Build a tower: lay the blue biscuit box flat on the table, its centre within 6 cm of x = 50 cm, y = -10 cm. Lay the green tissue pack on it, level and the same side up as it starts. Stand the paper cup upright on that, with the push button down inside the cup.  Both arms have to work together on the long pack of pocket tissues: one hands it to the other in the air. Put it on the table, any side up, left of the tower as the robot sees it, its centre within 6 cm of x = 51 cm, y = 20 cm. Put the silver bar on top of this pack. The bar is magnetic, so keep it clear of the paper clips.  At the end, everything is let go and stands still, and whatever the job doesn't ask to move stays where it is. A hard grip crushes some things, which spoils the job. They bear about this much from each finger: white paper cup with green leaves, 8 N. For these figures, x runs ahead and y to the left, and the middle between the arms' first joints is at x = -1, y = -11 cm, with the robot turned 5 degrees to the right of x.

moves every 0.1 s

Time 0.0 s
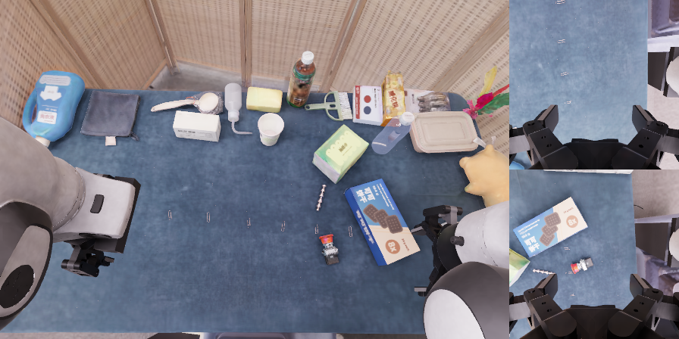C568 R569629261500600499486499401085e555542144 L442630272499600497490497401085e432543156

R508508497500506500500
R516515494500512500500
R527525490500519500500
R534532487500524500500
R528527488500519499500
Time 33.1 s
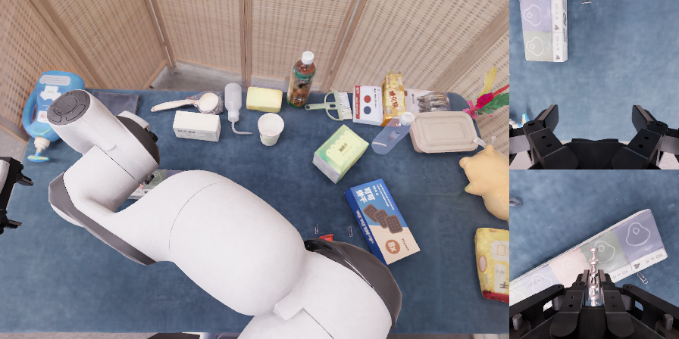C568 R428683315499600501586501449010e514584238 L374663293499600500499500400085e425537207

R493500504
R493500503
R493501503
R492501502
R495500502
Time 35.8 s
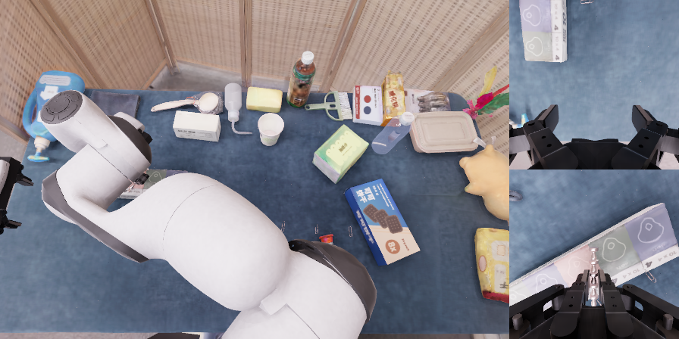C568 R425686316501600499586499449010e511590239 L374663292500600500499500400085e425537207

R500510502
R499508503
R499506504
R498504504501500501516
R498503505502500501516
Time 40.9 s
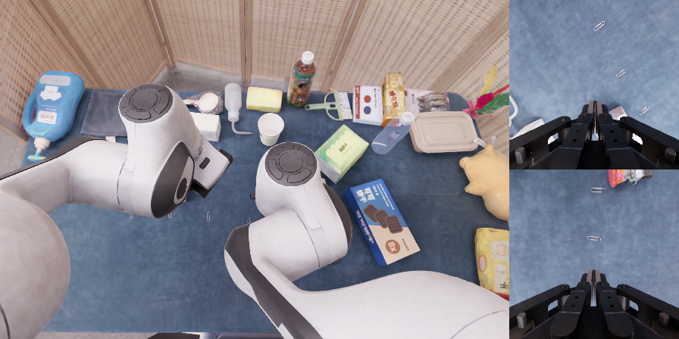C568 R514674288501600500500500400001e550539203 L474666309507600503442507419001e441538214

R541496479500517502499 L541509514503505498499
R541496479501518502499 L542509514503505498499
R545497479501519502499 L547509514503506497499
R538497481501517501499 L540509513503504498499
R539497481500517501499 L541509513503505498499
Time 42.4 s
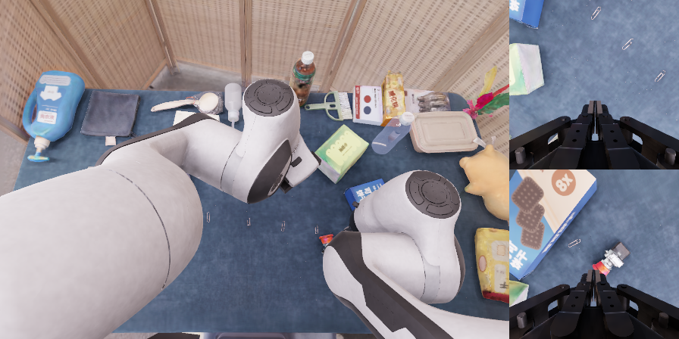C568 R557675280499600501450501413001e559536192 L518669314514599503423513438001e454546229

R533498484500516502499 L539510513502508499499
R534498483500517501499 L540510513502508499499
R535498484501518501499 L541510513502509499499
R539499483501519501499 L546510512502510499499
R533499484501516501499 L539509511501509499499
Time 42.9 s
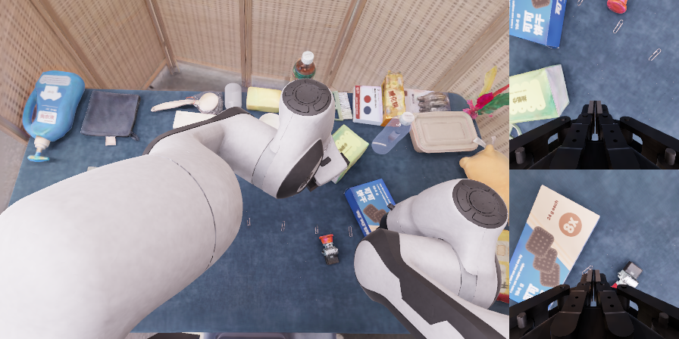C568 R574676277499600502433500426001e562536190 L535671316517599504416516448001e459551235

R532501484501516501499 L540510511501509499499
R530503485501517501499 L541510512501509499499
R531505485501518501499 L545510512502510499499
R525505486500516501499 L539510511502508500499
R523509487500516501499 L541510511501509500499
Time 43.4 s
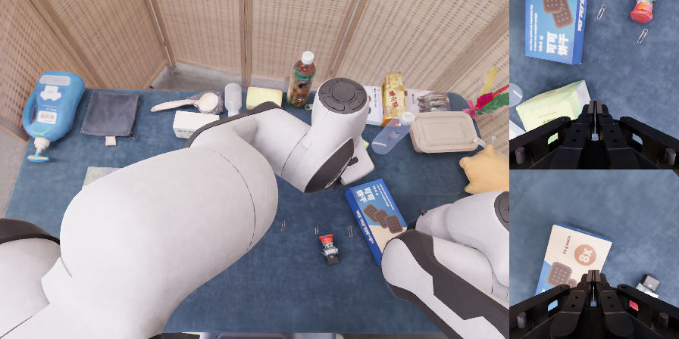C568 R585676274499600503422501437001e564536190 L549672318519598503412518456001e465557240

R522513489500517501499 L543511512501509500499
R523517489500519501499 L547511513501510499499
R518516490499516501499 L540510513502508499499
R514515491499514501499 L538516513501507499499
R510512493500513501499 L534520513501506500499
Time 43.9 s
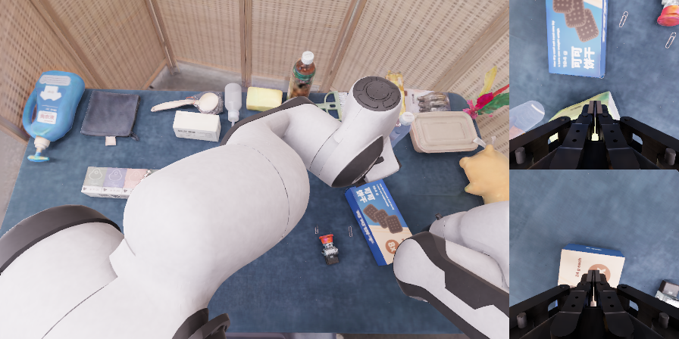C568 R593680272500600503413501451001e566536194 L563674319520598502408520465001e471565244

R509510495500512501499 L532522512501506500499
R508509495500511502499 L529521512501505500499
R506507495500509502499 L524518511501504500499
R504505496500507501499 L519517511502503500499
R502503497500505501499 L514515510
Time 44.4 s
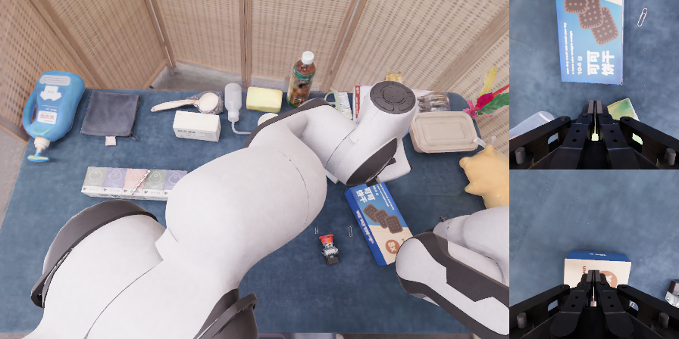C568 R596683271500600503409501458001e567537196 L573680320521598501407520470001e477574248

R501502498500505501499 L511514509
R500502497500504501499 L509513508
R500502497500504501499 L508513508
R500502497500503501499 L508513508
R500501498 L508513508
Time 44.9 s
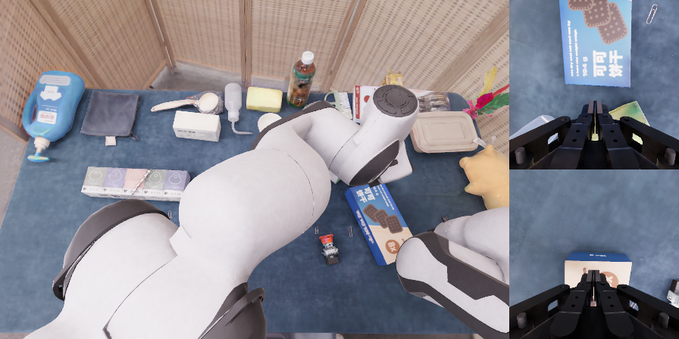C568 R596683271499600503408500461001e567537197 L576682321521598501407520471001e479577249

L506511508
L504508507
L502506507
L501505507
L500505506
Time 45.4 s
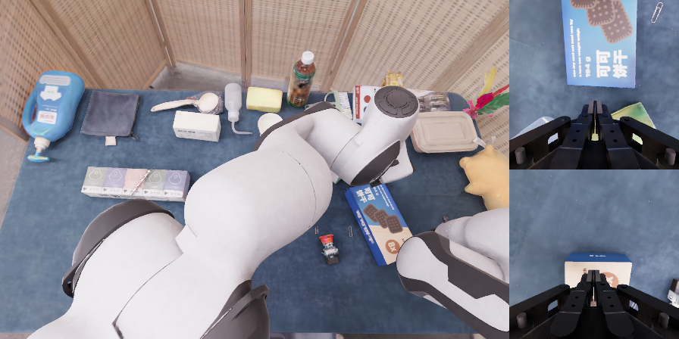C568 R596683271499600503408500462001e567537197 L577684322521598501407521471001e480579249

L500505506
L500505505
L501504503
L501502502
hold
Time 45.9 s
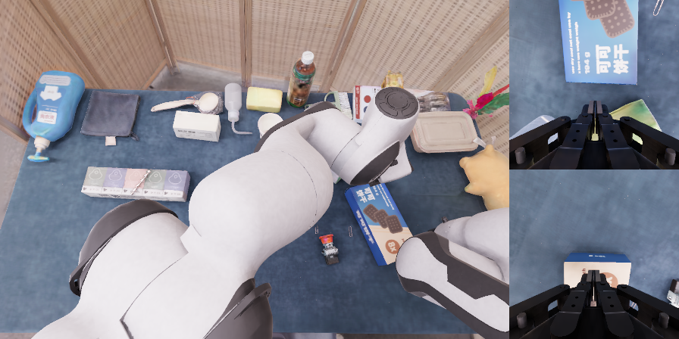C568 R596684271499600503408500462001e567537197 L577685323520598502406520472001e481581250

hold
hold
hold
hold
hold
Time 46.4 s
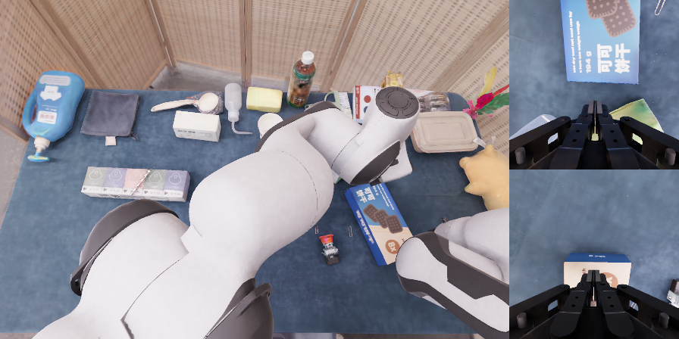C568 R596684270499600503408500462001e567537197 L577685323521598502406520471001e481581250

R503501491 L501503497
R506502483 L502507496
R509504475 L502511496
R511504470500500500499 L502514497
R509507476 L501515499
R506511484 L502515501
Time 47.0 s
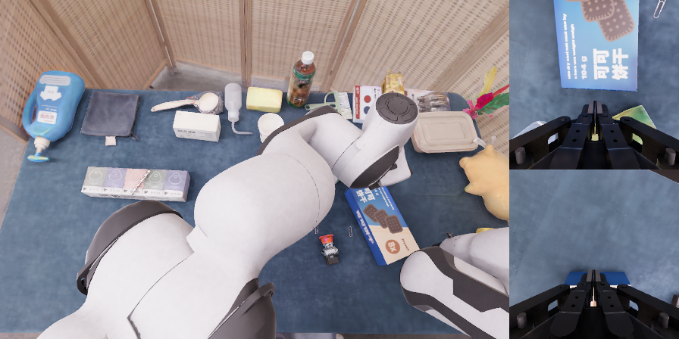C568 R599687263499600503407500464001e568537196 L577689321519598501406518471001e482582250

R503515493 L503514503
R502519498 L504514504
R502522501 L505513504501501497499
R500524503 L505512504502501497499
R498518509499497500499 L507508499502501497499
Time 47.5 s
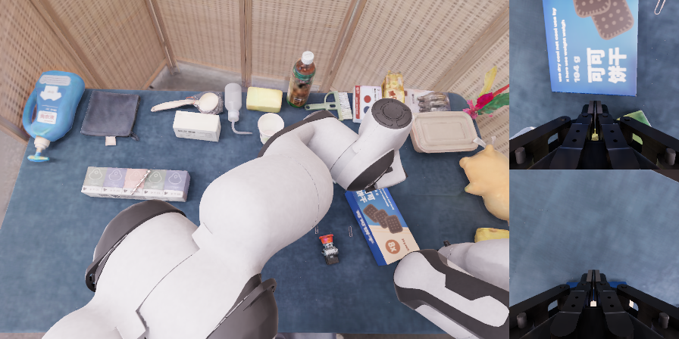C568 R599692261498600504406500465001e568538201 L577694321518598500406518471001e482585251

R497512515499497500499 L509505494502501497499
R497507520499497500499 L510502490502501497499
R497504523 L510500487502500497499
R497503520 L507500487
R496504517 L504501488
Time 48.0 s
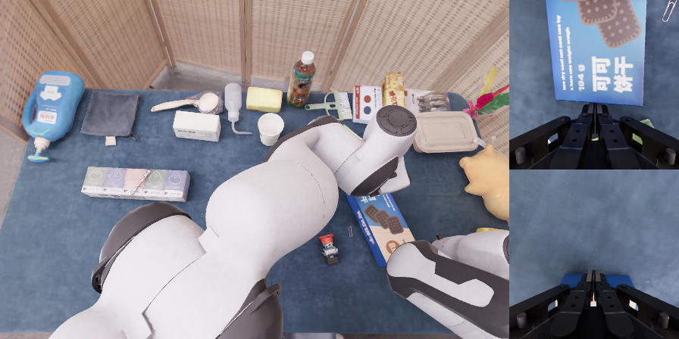C568 R598694264499600504407500463001e568540205 L580694319519598501406519472001e483585250

R497497514 L502495489
R497490513 L501488489
R497477513 L501475489
R497464513 L501462488
R497452512 L500452487
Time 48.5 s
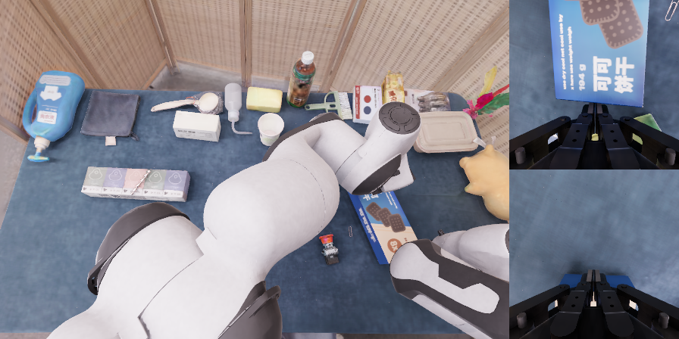C568 R598690266499600503407500463001e568539201 L581690320521598503406521472001e483583249

R497444510 L498446485
R492442508501498500499 L490446482498500500499
R488442507501497500499 L483449480497498500499
R480453508501494499499 L469461479496496500499
R472464509500492499499 L457472477496493500499
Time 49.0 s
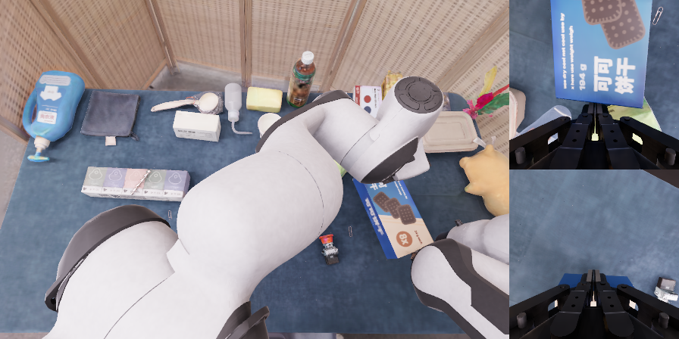C568 R596675267498600503408499461001e565535185 L579673322520598506407521470001e480574246

R468475508500491499499 L452482477495493499499
R464483508500491499499 L448488476496492498499
R463487508500490499499 L448491475497491497499
R462489508500490499499 L448492475498490497499
R472490507500493499499 L462493475498493497499
